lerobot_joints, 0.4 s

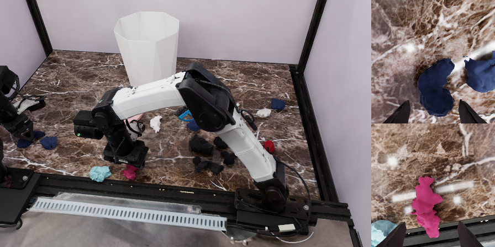R joints 88 128 103 -68 11 95, 74 10 48, 19 -7 -98, -19 -98 3, 67. L joints 6 62 28 -49 5 36, 167 398 36, 14 -9 -99, -51 -86 0, 60. Camera -486 -221 767, 72 9 -69, 12 -99 0
{"right_j1.pos": 87.6, "right_j2.pos": 128.1, "right_j3.pos": 102.6, "right_j4.pos": -67.9, "right_j5.pos": 11.5, "right_j6.pos": 95.1, "right_grip.pos": 70, "left_j1.pos": 5.6, "left_j2.pos": 61.5, "left_j3.pos": 28.4, "left_j4.pos": -48.7, "left_j5.pos": 5.2, "left_j6.pos": 35.6, "left_grip.pos": 63}

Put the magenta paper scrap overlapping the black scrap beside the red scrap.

{"right_j1.pos": 86.4, "right_j2.pos": 129.1, "right_j3.pos": 99.6, "right_j4.pos": -61.7, "right_j5.pos": 10.2, "right_j6.pos": 93.1, "right_grip.pos": 71, "left_j1.pos": 5.4, "left_j2.pos": 58.6, "left_j3.pos": 34.9, "left_j4.pos": -58.9, "left_j5.pos": 5.2, "left_j6.pos": 35.1, "left_grip.pos": 63}
